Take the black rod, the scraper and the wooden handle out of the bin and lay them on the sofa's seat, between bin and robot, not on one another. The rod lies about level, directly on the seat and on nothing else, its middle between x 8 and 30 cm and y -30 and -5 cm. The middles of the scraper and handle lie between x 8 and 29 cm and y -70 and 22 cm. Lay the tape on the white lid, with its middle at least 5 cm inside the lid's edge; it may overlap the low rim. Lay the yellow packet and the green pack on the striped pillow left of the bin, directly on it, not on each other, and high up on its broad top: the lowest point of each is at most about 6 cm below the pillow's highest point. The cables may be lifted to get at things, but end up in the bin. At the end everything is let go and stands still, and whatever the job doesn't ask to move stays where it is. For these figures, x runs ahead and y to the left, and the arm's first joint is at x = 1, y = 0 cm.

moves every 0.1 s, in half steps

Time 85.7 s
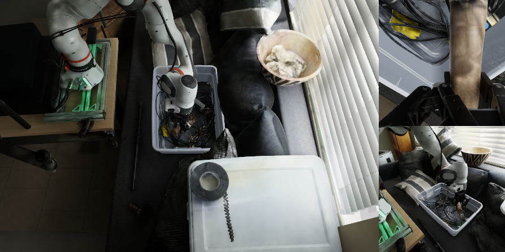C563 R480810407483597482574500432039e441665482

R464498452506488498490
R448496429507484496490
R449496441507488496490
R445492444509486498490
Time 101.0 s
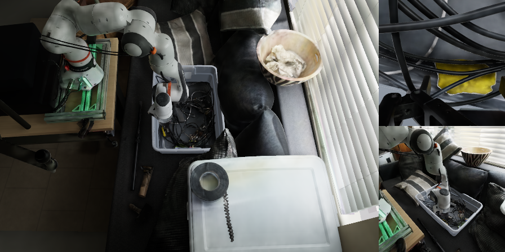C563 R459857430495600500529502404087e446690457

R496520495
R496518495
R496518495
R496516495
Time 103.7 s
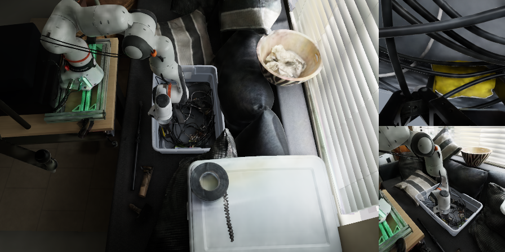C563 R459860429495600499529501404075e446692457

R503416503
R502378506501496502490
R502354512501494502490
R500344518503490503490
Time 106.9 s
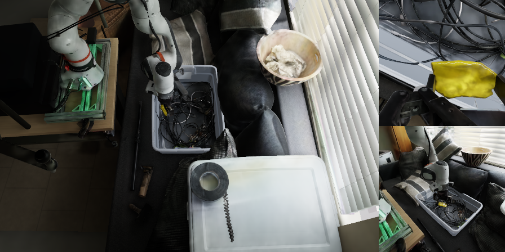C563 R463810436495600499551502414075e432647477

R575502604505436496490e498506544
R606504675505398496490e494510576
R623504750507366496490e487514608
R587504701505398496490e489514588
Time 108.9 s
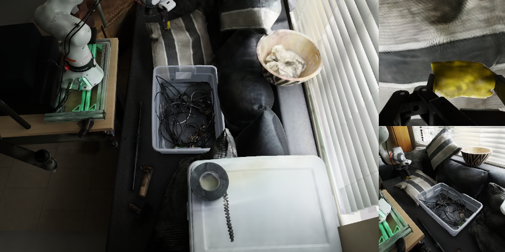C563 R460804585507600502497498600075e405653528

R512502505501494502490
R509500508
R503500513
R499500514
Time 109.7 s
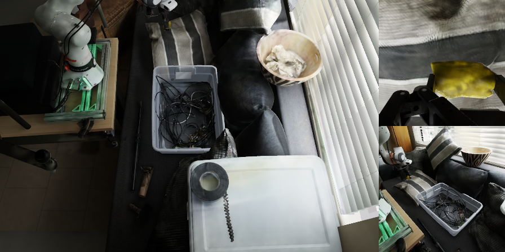C563 R461804586507600503495498600075e406654528

hold
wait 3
R497518500
R497534500
R500546500
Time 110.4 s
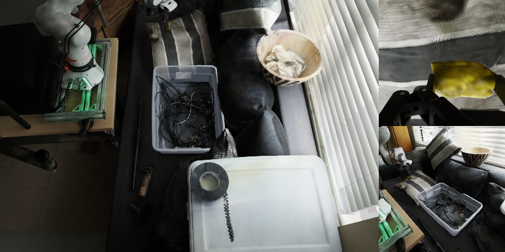C563 R460806585506600502495499600075e406655529

R503548503
R506536508
R508530509
R508522509
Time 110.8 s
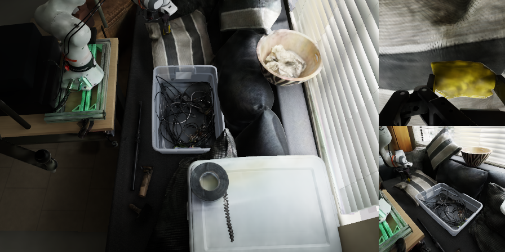C563 R460812585505600501495499600075e408659530

R508520509
R506518508
R506518508
R506520508
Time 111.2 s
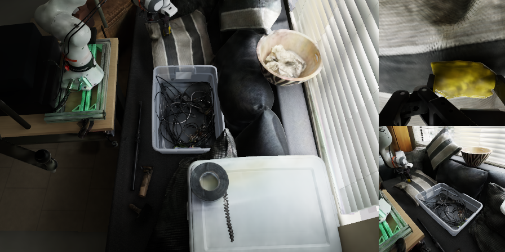C563 R460814585505600501495499600075e408661531

R506518508
R506512508
R505508509
R505504509
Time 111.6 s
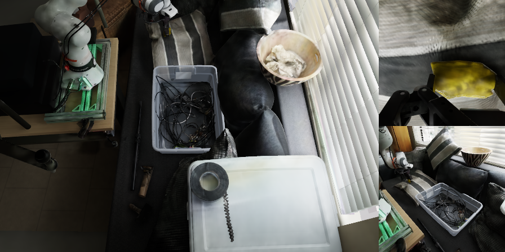C563 R460816585505600501495499600075e409662531

R505502509
R505500506
R504502505
hold
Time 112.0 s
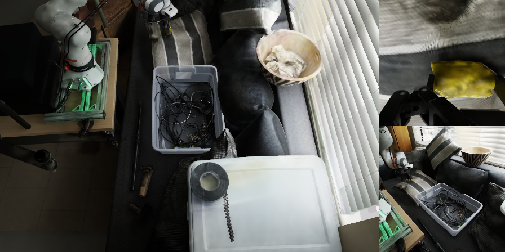C563 R461816586507600502495498600075e409663532

hold
hold
hold
hold
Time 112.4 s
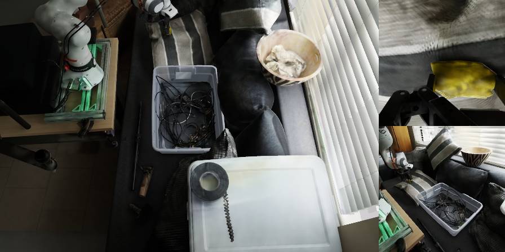C563 R461816586507600503495498600075e409663532

hold
R500498500500498500514
R500498500500498500512
R500498500500498500512
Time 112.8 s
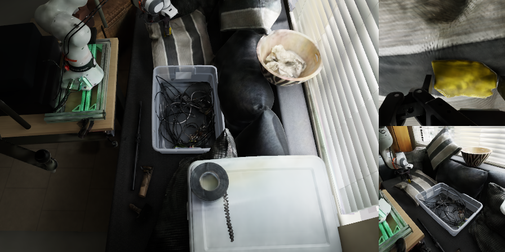C563 R461816586507600503495498600085e409663532

hold
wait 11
R499470493
R500440487
R499412480
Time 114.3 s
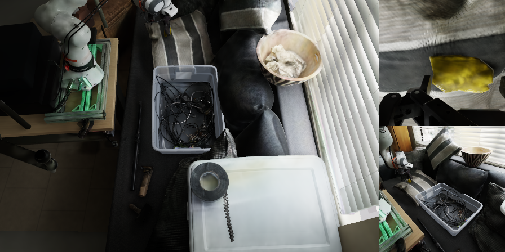C563 R462814587507600504494496600087e409661531

R493394470
R486414465
R482442463494500502500
R481470466494500502500
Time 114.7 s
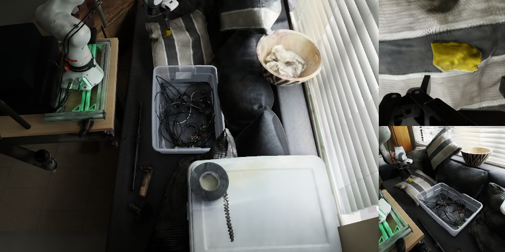C563 R463802587507600505495495600087e407653527

R484490469494500502500
R487498472494500502500
R489498475
R492494481
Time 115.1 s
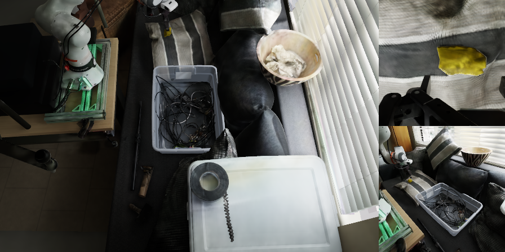C563 R461803584506600504495496600087e407652526

R495490488
R498490494
R499490498
R499496498
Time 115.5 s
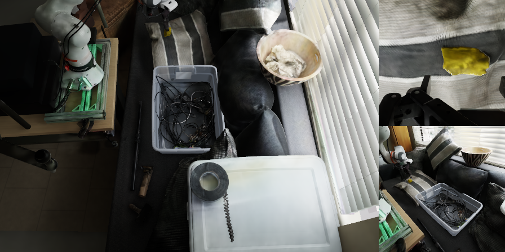C563 R461801583506600503495497600087e406651526

hold
hold
R501504502
R503504503
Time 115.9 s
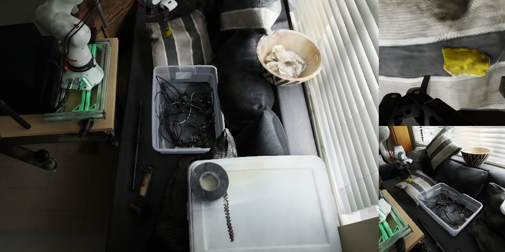C563 R461801583506600503494498600087e406650526

R503504503
R503504503
R503504503
R503504503
R503504503
R513504494e504504499
R538506468499500498500e518504490
R576508425496498498500e538504473
R614512372494494500500e562504453
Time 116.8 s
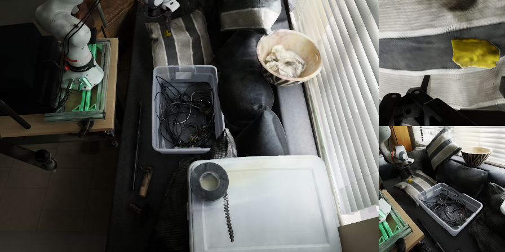C563 R467801577507600501494499600087e408650524

R646516313493492501500e584504429
R660518262491490502500e596504406
R612516320496494501500e573504425
R602516298494492502500e571504414
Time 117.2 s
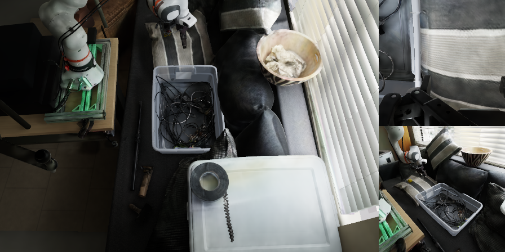C563 R490803544507600496492505600087e420650512

R593516269494490502500e568502400
R587518213493486504500e570502375
R562514277495490504500e554502399
R544516252495490504500e549502385
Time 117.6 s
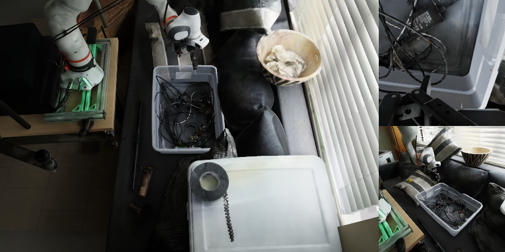C563 R502804504505599491487510599087e429650495

R521516241497488505500e538502375
R498516208496486508500e533502359
R492512284498490504500e521500392
R475512285500490506500e513500389
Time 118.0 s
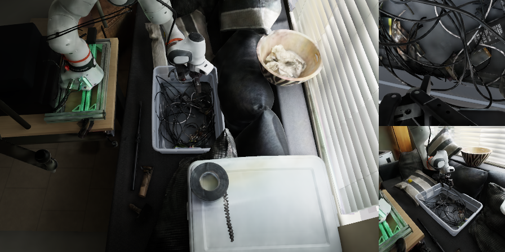C563 R503806462501599487482513598087e434651477

R457512298500490506500e503500392
R440512296501488507500e497500392
R435510306501490507500e492500394
R439508345501492504500e490500411
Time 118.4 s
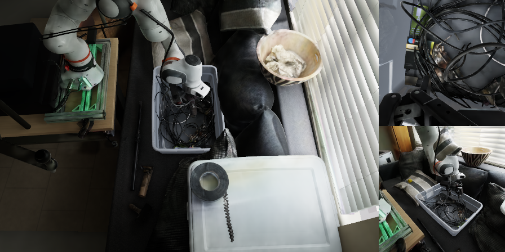C563 R494807430496599486478513597087e434651462

R457506403501494502500e491500440
R480504462e494500471
R494504500503494497500
R503502516503496497500
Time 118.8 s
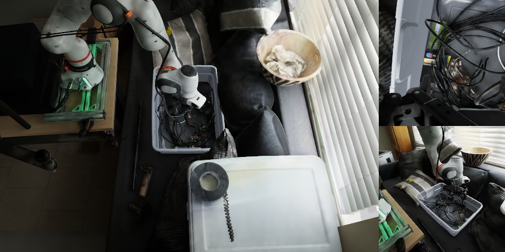C563 R490808419495599486477513597087e433651456

R504502515
R502502512
R502502509
R501502507
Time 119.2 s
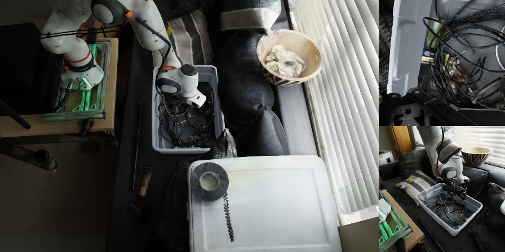C563 R490808421496599486476512596087e433651456

R501500504
hold
hold
hold
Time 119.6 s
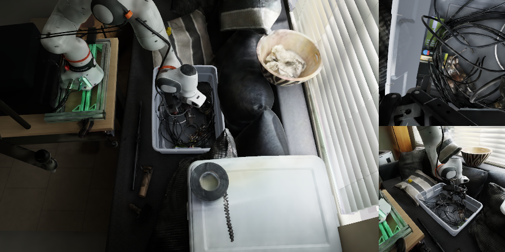C563 R491808421496599487475512596087e433651456

hold
hold
hold
hold
hold
